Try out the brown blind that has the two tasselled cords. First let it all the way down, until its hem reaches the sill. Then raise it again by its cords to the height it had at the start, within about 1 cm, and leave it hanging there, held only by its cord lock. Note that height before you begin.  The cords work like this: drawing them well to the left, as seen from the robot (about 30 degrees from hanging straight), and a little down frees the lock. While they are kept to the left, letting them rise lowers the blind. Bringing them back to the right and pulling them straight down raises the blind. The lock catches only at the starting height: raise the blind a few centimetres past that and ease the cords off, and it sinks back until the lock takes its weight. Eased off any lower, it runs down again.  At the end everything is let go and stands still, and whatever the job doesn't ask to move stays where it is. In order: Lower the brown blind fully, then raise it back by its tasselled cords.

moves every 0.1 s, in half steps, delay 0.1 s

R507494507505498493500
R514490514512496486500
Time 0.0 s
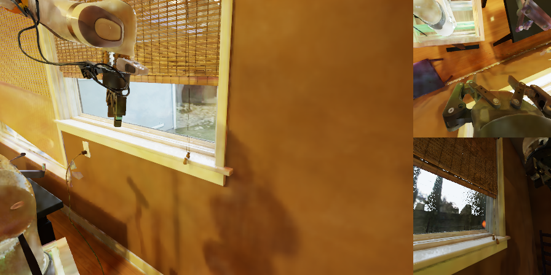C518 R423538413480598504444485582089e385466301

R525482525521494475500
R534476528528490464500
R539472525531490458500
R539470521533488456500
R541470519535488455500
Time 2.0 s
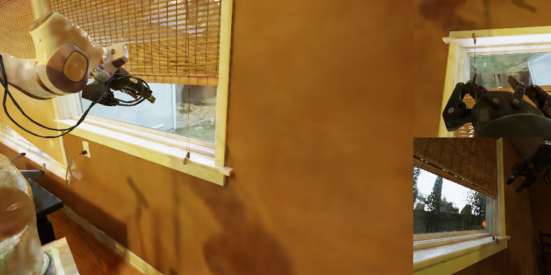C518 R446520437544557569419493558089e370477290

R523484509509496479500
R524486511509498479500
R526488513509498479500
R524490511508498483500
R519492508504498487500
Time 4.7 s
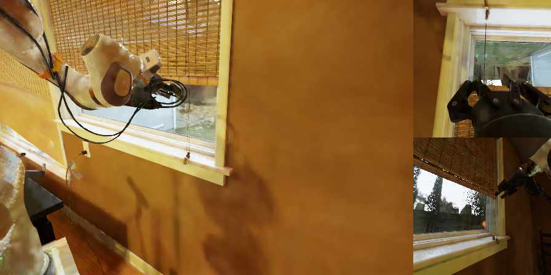C518 R472519453550545574417501556065e385464317

R538502546500496500492
R533498540500496500494
R529498535
R524498531
R517498526
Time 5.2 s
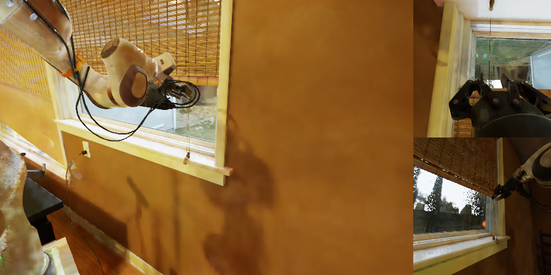C518 R480520459550545574417500555057e394462325

R515498524
R513498523
R511498521
R511498521
R506498517500498500460
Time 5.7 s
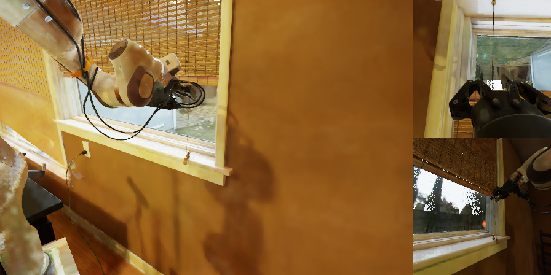C518 R484520462549545574417500555057e398461328

R502498514500498500460
R497496510500498500460
R495496509500498500460
R495496507498498500466
R495498507498500500476
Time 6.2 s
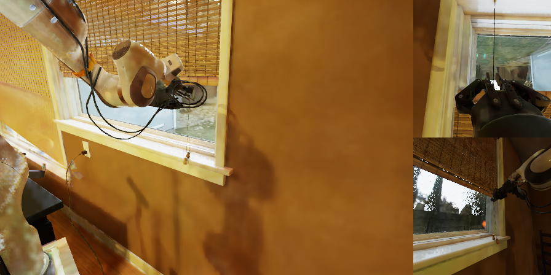C518 R485520463549545574417500555019e400461329

R495500505498500500486
R496502502498500502495
hold
hold
hold
hold
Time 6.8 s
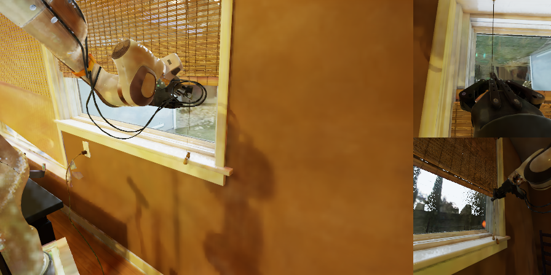C518 R484520464549545575416500555004e399461330

hold
hold
hold
hold
hold
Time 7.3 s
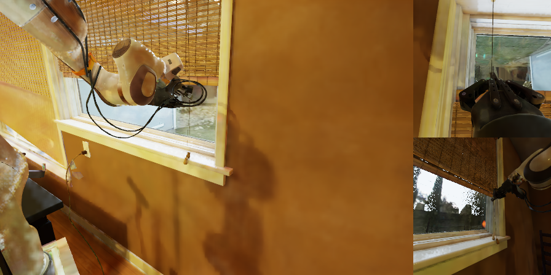C518 R484520464549546574416500555004e399461329

hold
R476502503501500504496
R450502506501500508496
R423502512503502512496
R405500512502502514496
R398500509502502514496
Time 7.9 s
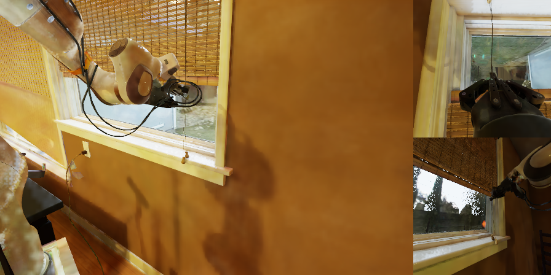C518 R478520467546547576416496554004e398461329

R425500497501504510496
R429500499501506508496
R428500503503506508496
R418500508503506510496
R438502504503506508496
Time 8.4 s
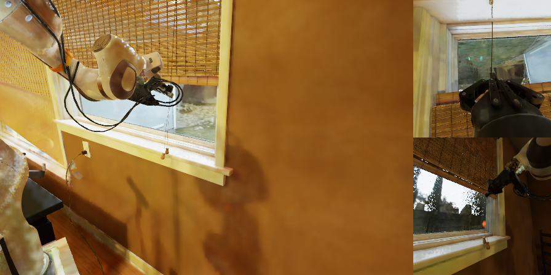C518 R461519471541549577416488553004e390462327

R439502510501506508496
R440504516503506508496
R431504525503506510496
R446506519501506508496
R442506521501506508496
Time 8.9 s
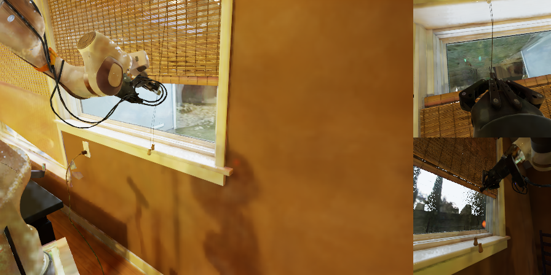C518 R447517477538549578417480553004e383464327

R441506526501506510496
R432504533503506510496
R447508525501506508496
R445506529501506508496
R444504533503506508496
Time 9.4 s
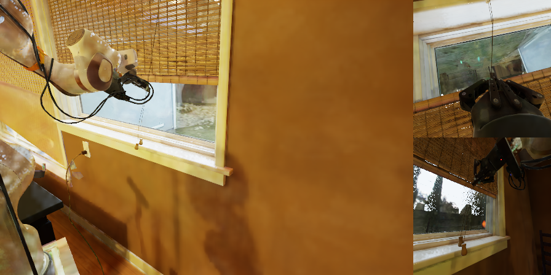C518 R434514483536548580419473552004e378466329

R435502541503506510496
R450506533503506508496
R446504535503506508496
R444500537503506508496
R435496545503506510496
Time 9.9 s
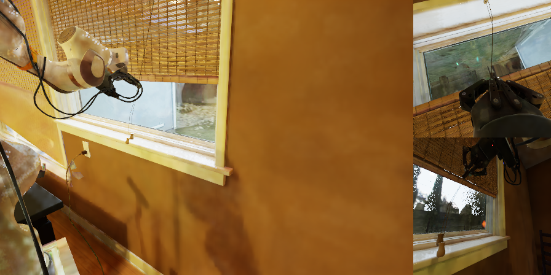C518 R422511490533547582421466551004e374468332

R448500537503506508496
R447500539503506508496
R445498541503506508496
R438494548503506510496
R450500539503506508496
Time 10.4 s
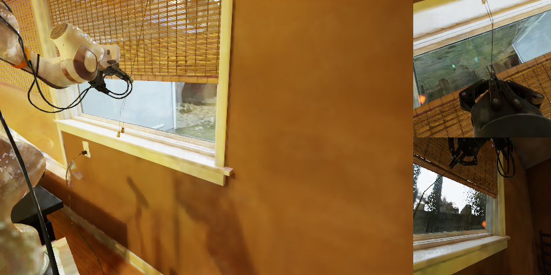C518 R410506498530546584424459550004e370471335

R449496541503506508496
R447492543503506508496
R440484550503506510496
R453492542503506508496
R479460529503506506496
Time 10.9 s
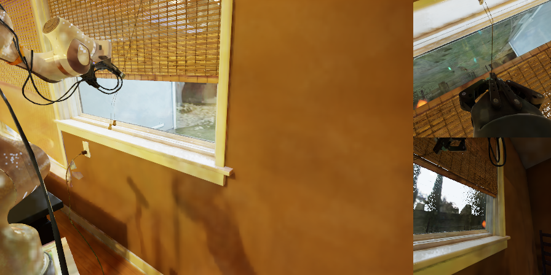C518 R399500505527545585427452549004e367473338

R504428518501506506496
R536396499501506504496
R559374486
R573368475
R575370470
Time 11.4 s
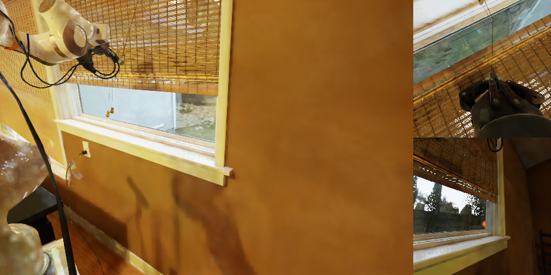C518 R401483506529544585430449550004e368473338

R575374468
R573376471
R571374471
R571374471
R571372473
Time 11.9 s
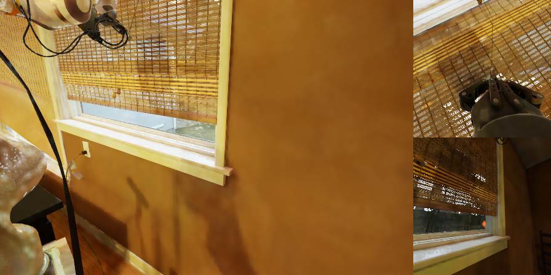C518 R414457498529545585430449551004e375468335

R573370473
R568380477
R564388480
R555410487
R545428492
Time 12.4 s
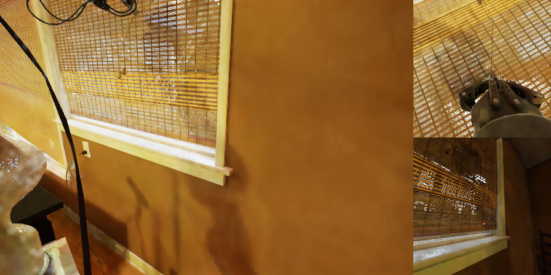C518 R426435492528545585430449550004e384465336

R534450496
R524466501
R517484504
R513494506
R515496506
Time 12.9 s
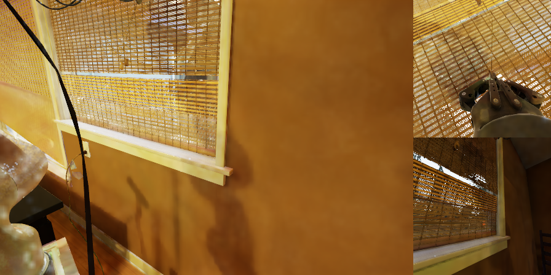C518 R430427490527545585430449549004e390464338

R517496506
R517496506
R517496504
R512494502
R508494499
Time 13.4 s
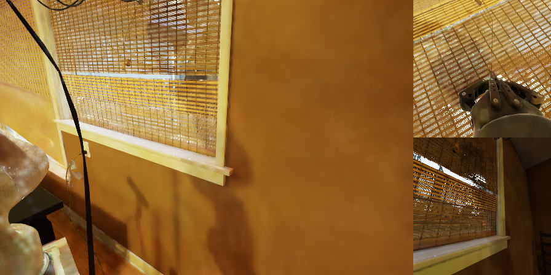C518 R431427491527546585429450550004e391464338

R506492497
R504492498
R504492498
R504492498
R504492498
R504492498
R504492498
R504492498
R504492498
R522510483499500492496
R538526469494500487496
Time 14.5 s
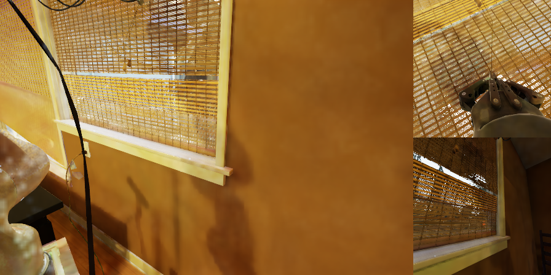C518 R431427491528546585430450550004e391464338

R559542454490500481496
R568552445489498479496
R567556441489498477496
R547546456494498483496
R545546456494496483496
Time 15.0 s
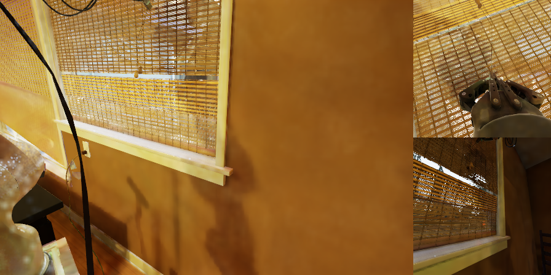C518 R442433484532549581426461554004e389463334

R546550452492496483496
R553558445489494479496
R535550457492494485496
R537554457492494485496
R537558455492494485496
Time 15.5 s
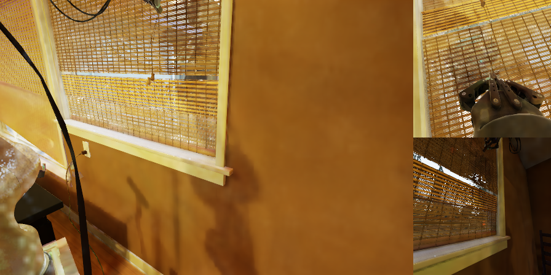C518 R454438476538551577422472556004e386464330

R546564448490494483496
R529560460490492487496
R531564458490492487496
R533568458488492487496
R542576450486490486496
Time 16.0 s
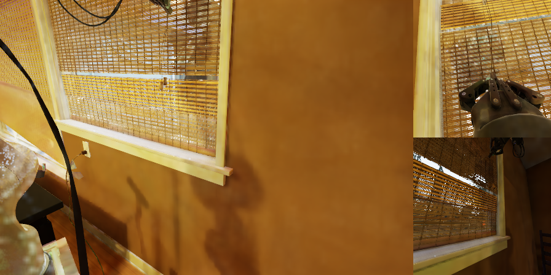C518 R465441467544550575420484558004e385464327

R527574462487492490496
R524592465487490492496
R522610467487490494496
R527626460485490492496
R512616470487492496496
